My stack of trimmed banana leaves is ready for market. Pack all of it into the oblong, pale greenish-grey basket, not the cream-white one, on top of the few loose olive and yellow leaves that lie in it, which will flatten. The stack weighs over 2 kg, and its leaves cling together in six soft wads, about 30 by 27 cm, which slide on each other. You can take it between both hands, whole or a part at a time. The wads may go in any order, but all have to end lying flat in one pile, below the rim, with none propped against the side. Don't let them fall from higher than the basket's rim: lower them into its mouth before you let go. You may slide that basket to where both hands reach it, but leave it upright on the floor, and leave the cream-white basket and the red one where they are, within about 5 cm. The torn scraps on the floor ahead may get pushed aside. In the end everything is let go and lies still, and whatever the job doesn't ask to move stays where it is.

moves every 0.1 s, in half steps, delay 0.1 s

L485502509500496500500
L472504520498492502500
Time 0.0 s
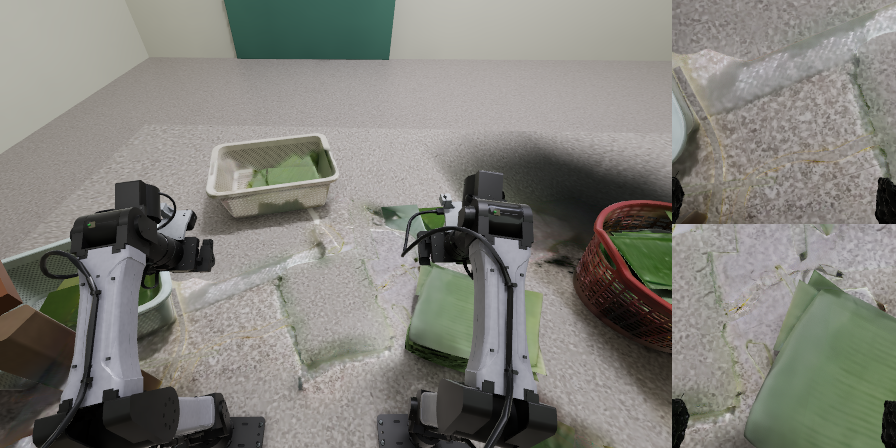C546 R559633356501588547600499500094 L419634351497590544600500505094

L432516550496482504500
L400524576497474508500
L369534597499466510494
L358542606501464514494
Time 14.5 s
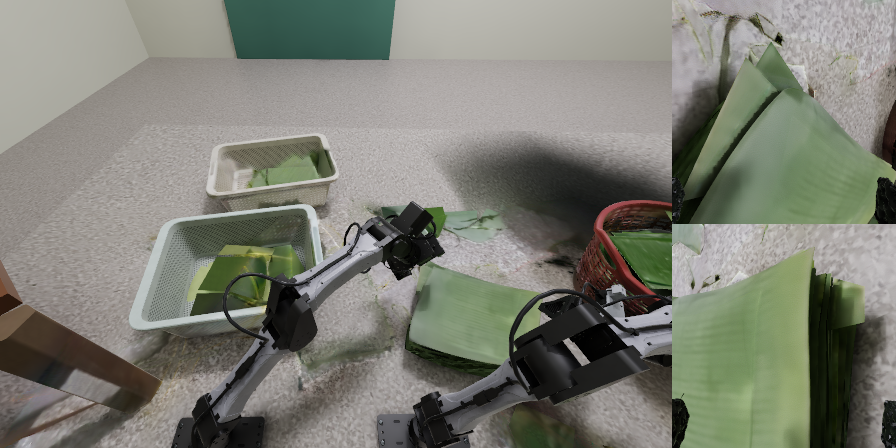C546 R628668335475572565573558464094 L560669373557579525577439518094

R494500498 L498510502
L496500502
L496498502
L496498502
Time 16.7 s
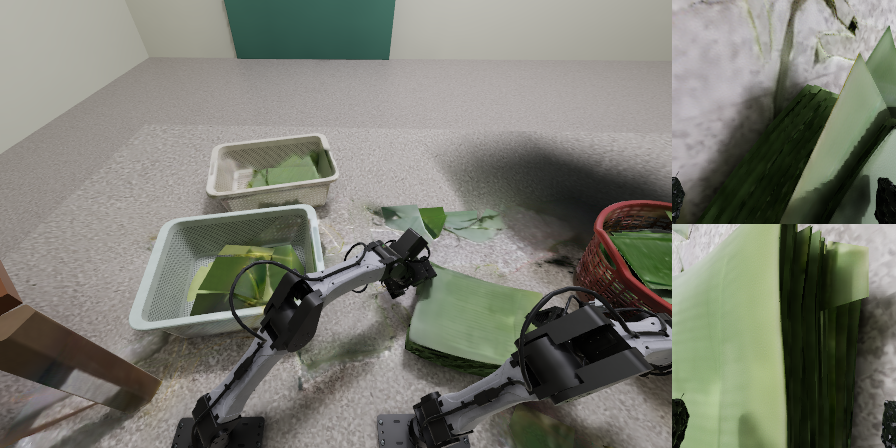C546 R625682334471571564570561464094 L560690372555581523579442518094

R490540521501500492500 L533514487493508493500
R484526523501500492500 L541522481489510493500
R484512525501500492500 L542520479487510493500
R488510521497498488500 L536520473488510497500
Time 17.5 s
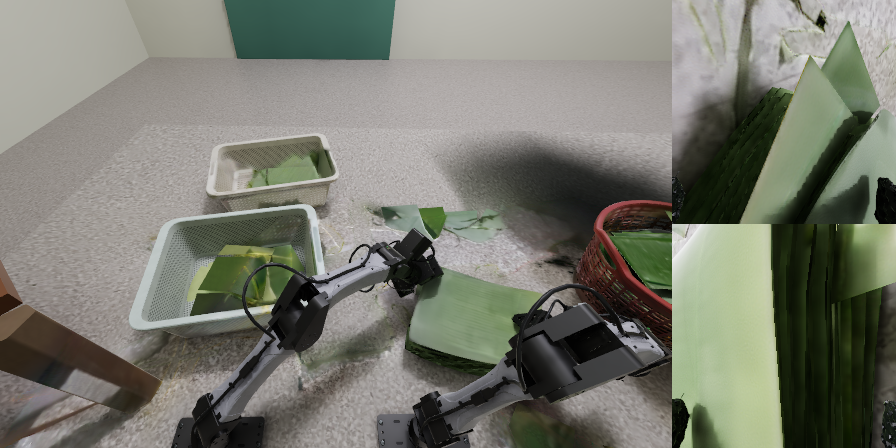C546 R621686337472569567569563464094 L566690373559578521576437516094

R505510508493496489500 L506520473488506503500
R504510506493496489500 L506520473488506503500
R504510504493498491500 L506520475490504503500
R504510502493498491500 L502520480492504505500
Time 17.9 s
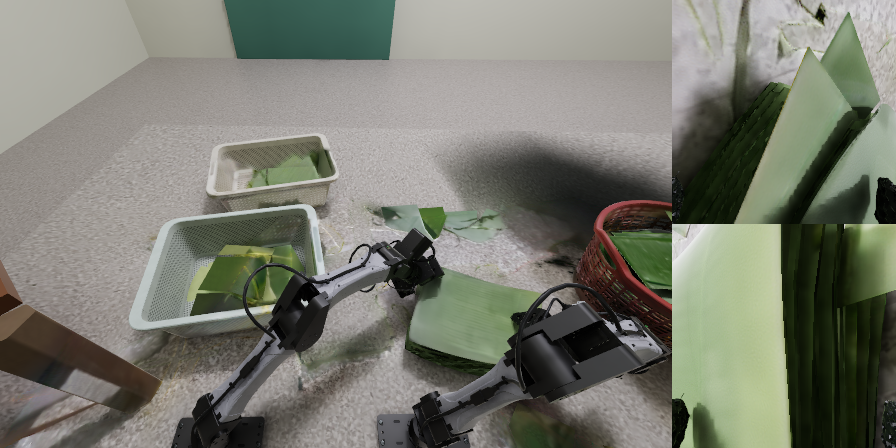C546 R620686338472569567570563465094 L567690372560578518576437516094

R504510500493498493500 L501520482492502505500
R504510500493498493500 L499520484494502504500
R504510498496498494500 L497518488494500504500
R506510498496498494500 L495518492
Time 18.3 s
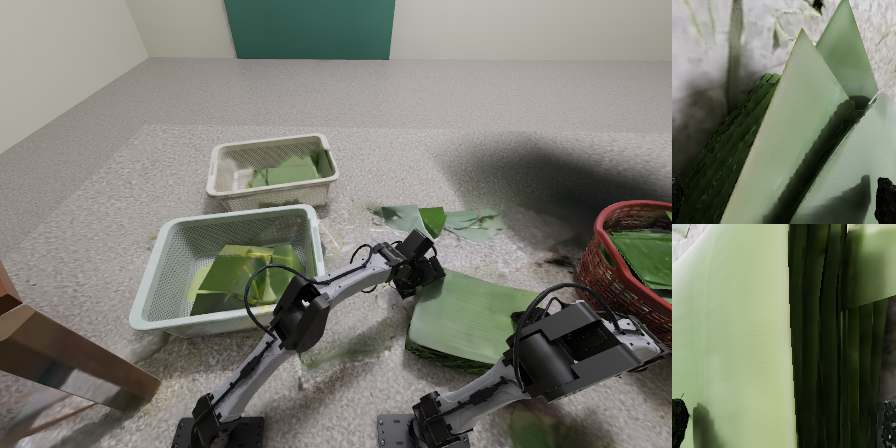C546 R620686338472569567570562465094 L567690371561577517576437516094

R506510496494498494500 L495518492
R506510496494498494500 L496516494
R506508496496498494500 L496516494
R490496505496498494500 L513496489502498502500
R477482514498498494500 L529474484506496502500
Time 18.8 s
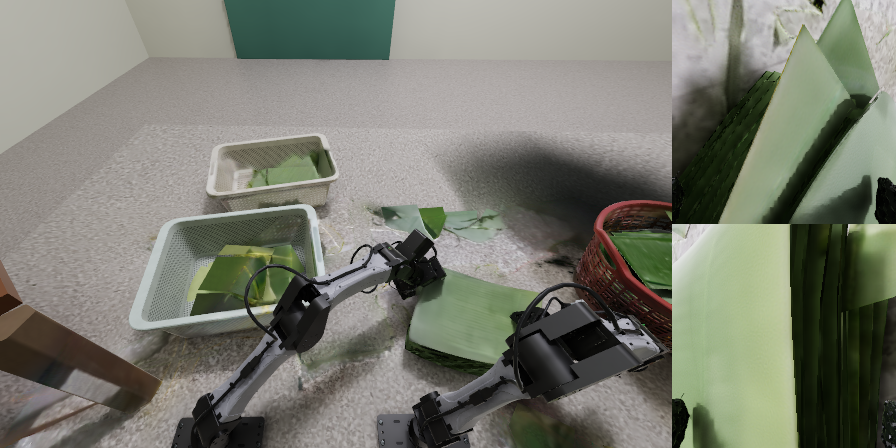C546 R620686338473569567570562465094 L568690371561577517576437517094

R471482516498498494500 L535476481506496502500
R473488514 L529478488508496501500
R475488508501502508500 L534478479504500494500
R468488507503502516500 L542472471501506486500
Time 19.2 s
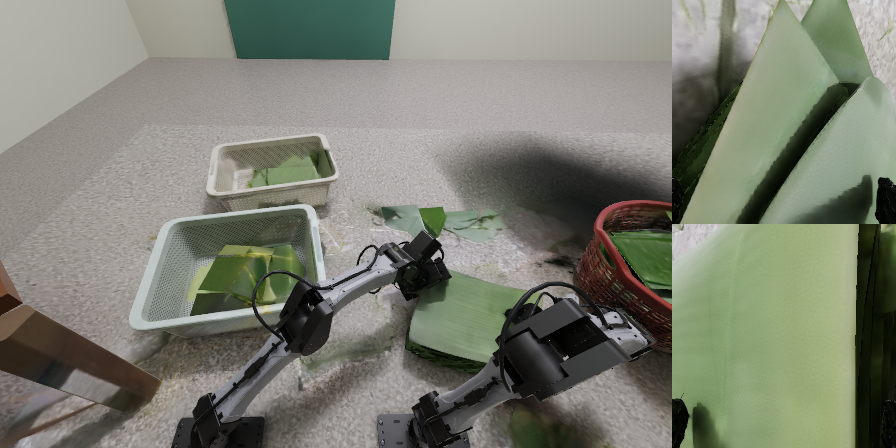C546 R618685340475572565574557465094 L570689369557580519578440517094

R453484510504500526500 L561458455500512478500
R435482513505500534500 L577444438498518470500
R417474517508500550500 L596428416497524458500
R399466518509500565500 L616410394494532448500
R387460519511502581500 L626404372491538441500
R373454520510502596500 L636394351489546435500
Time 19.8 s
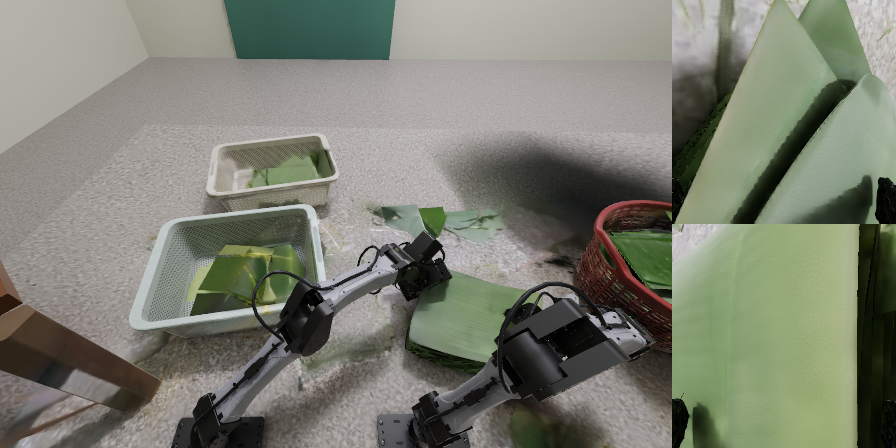C546 R617685340474572565573559465095 L570689369558579520577439516094

R387432521518506599500 L634334373498542422500
R403410520524510598500 L630276395507540411500
R406398524529512592500 L628258397509540411500
R406390530531512586500 L628242399511540409500
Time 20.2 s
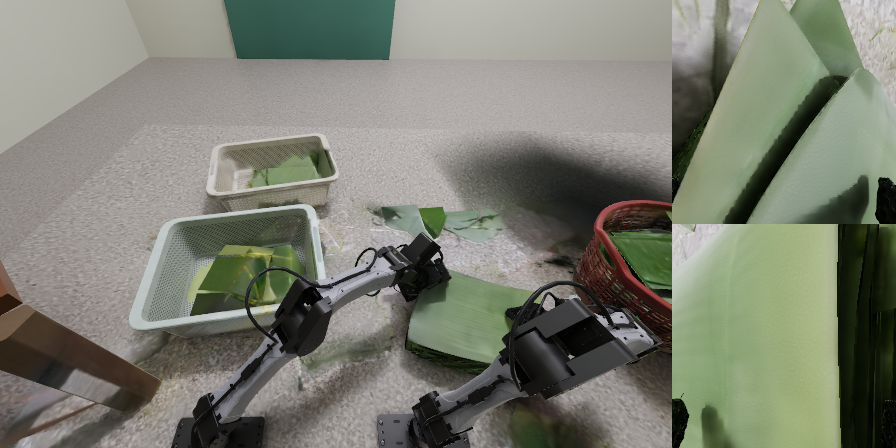C546 R617685340467568566567566466095 L570689369560577521576437515094

R402378534528512578500 L623232402509540411500
R399364542530512576500 L617220406511538413500
R390350553530510574500 L606212417511538417500
R379336562530510572500 L595206430512538419500
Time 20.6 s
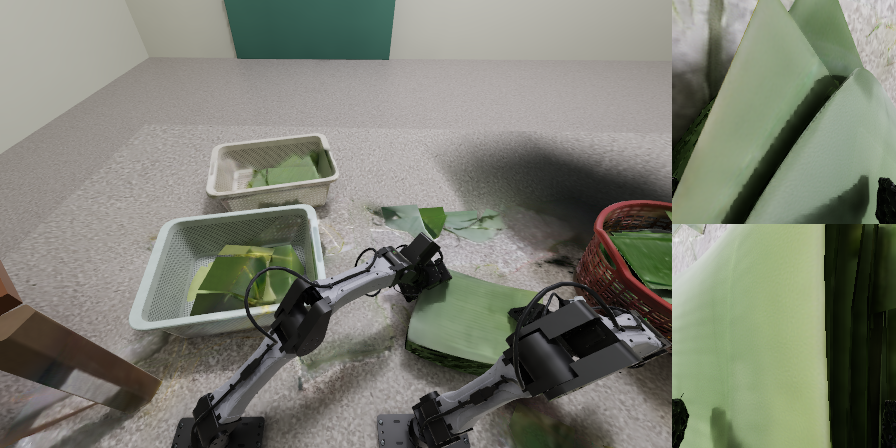C546 R618683339467567566566567466095 L570688368561577519576436516094

R371332571532508570500 L590210443514538421500
R364330577534506568500 L585228457516536422500
R367346569532506572500 L589252455518534422500
R374364558532508574500 L596280446516532424500
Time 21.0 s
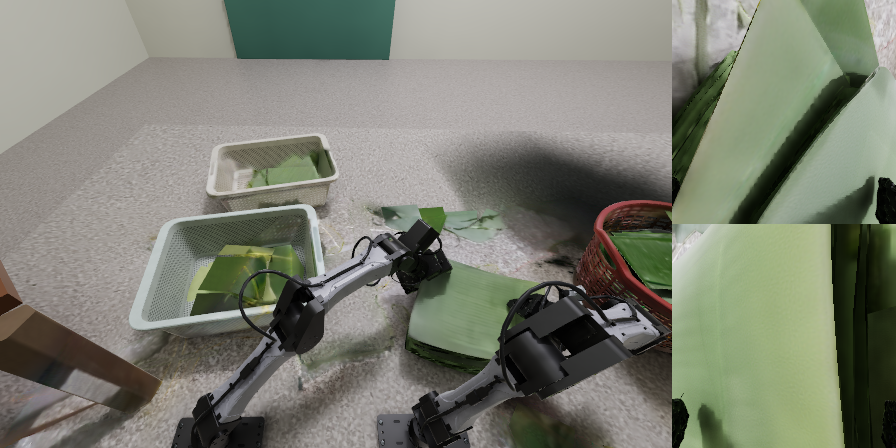C546 R615676344468567566569565467095 L567677370563576516574435514094

R383374547530508576500 L603298438516532426500
R387376545530508574500 L607298433516532426500
R387376543532508574500 L607298433516532426500
R385376543532508574500 L607298433516530426500
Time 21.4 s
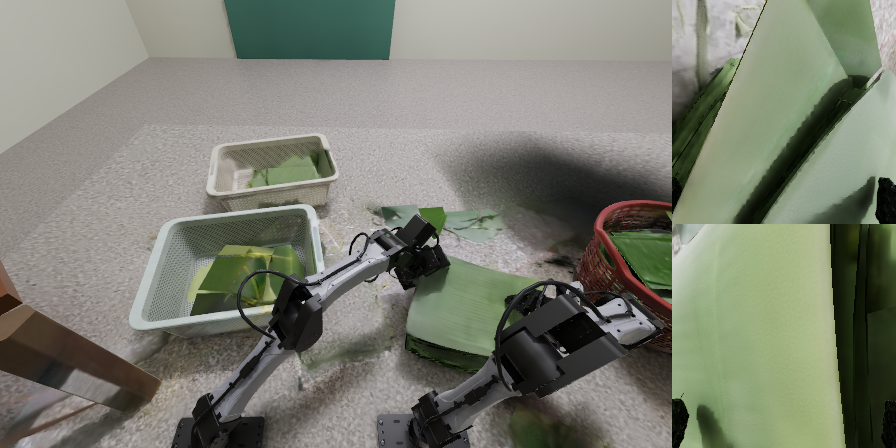C546 R615676344468567566568565466095 L567677370563576516574435514094

R387376543532508574500 L607298433516530426500
R387376543532508574500 L607298435516530426500
R381372546532508574500 L603294436516530426500
R379370546532508576500 L599290438518530426500
R367360549534506578500 L590282443518528426500
R358352552534506578500 L580274447520526426500
R342340555536504577500 L565268455520524426500
R330328558536502577500 L553252458522522426500
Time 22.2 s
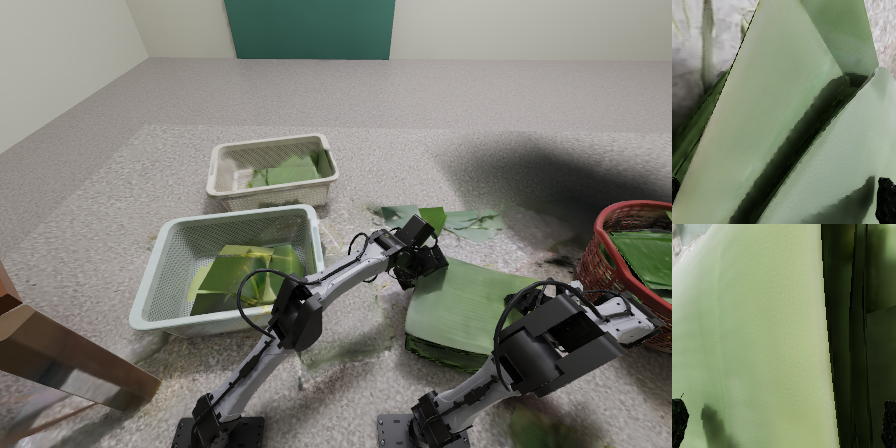C546 R612673346468568566568565466095 L564681372561578515576437517094

R318318559536498577500 L541222459524522424500
R312316557536496579500 L535192463530522421500
R300310554536494579500 L522168468532522419500
R290304553534490579500 L508156469534522419500
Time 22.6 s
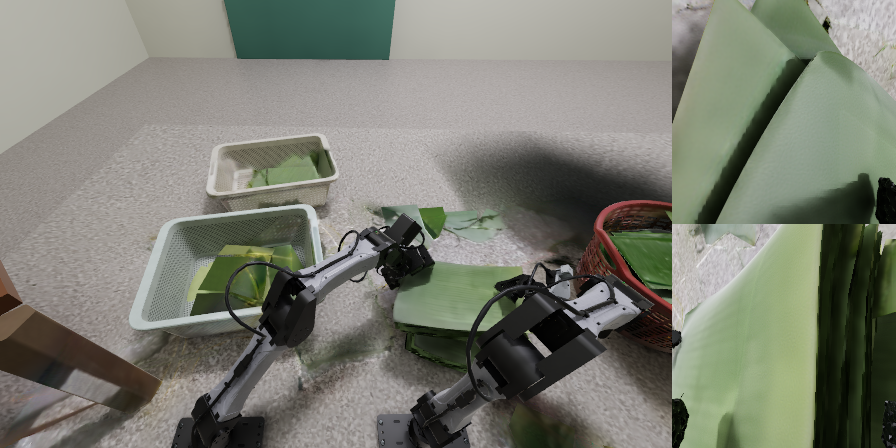C546 R602662351467566567571565472095 L554678375558580516577440523094

R275298548532486580500 L487156469534522421500
R265294541530480578500 L473162468534520423500
R254298534528476574500 L461172469534520425500
R249300528528470570500 L453182470536520425500
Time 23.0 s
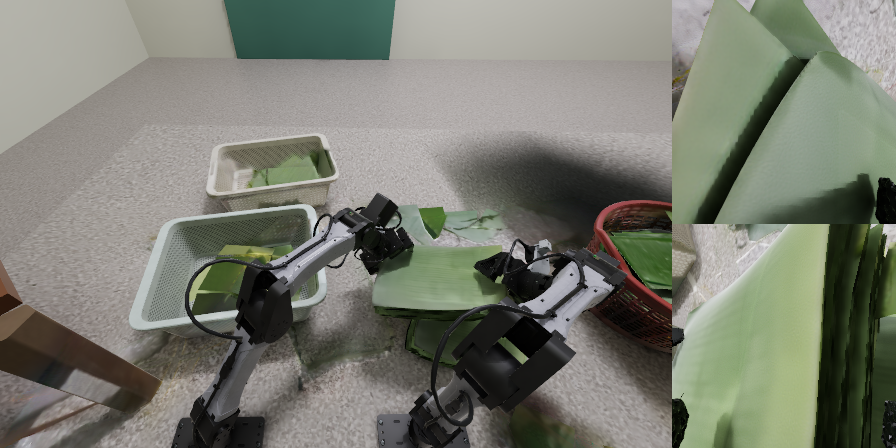C546 R585648359462564566573565479095 L534663380556580521576440527094

R245318518526466568500 L445202468536520427500
R244334512523460564500 L441222465536518429500
R244360505521456563500 L439250465539518431500
R245378500519452561500 L437272465539518435500
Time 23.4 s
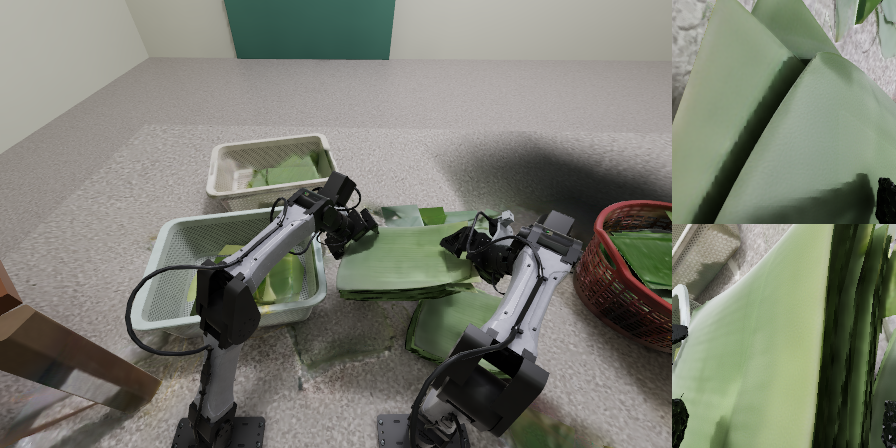C546 R561638366455562564575565488095 L509653383554580526572440534094

R245394494519450559500 L435294467539520437500
R247400494517446557500 L435308469541520439500
R247398496518444555500 L437318471541520441500
R247394500518444553500 L440322475544520442500
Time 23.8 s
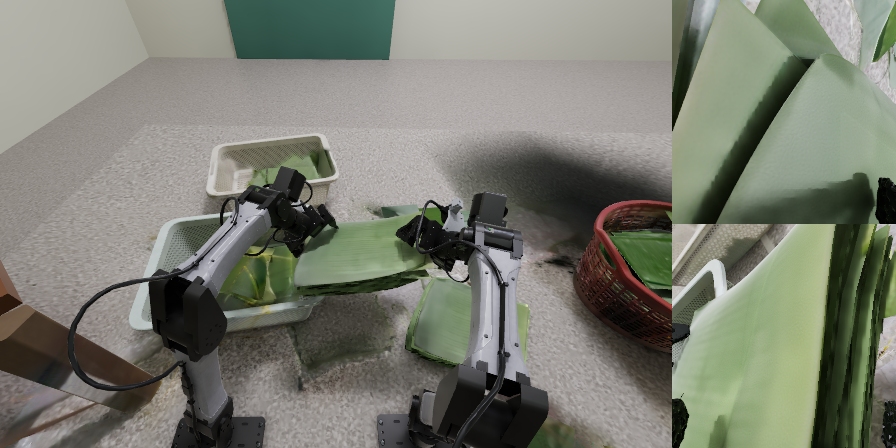C546 R538638370450563560574566493095 L485653383551581528570442541094

R245380502522444554500 L442324477546520444500
R244370505524442554500 L444330476546520444500
R240364507527440556500 L446336478544518448500
R238352511529440556500 L450338480542518448500
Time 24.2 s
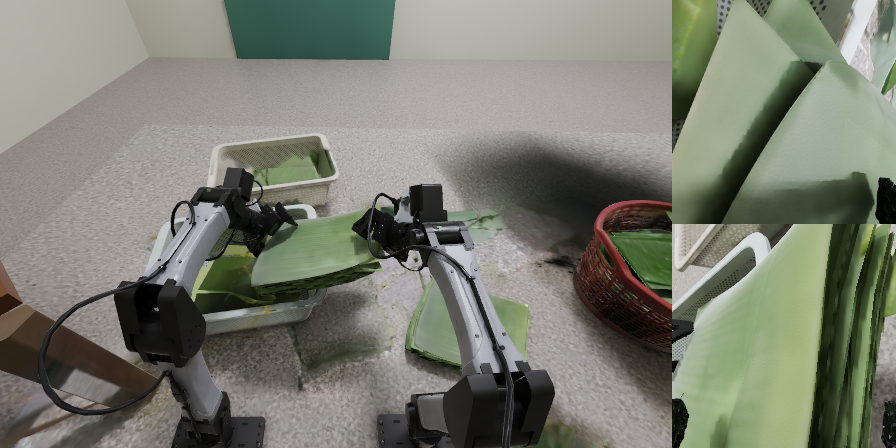C546 R512638375444562555574568498095 L458652386549580534565441547094

R236334507535440557500 L454340482542518450500
R233318501539438561500 L457342487542518450500
R235316495539438563500 L463350495540518453500
R236322487539438565500 L470372498536518453500
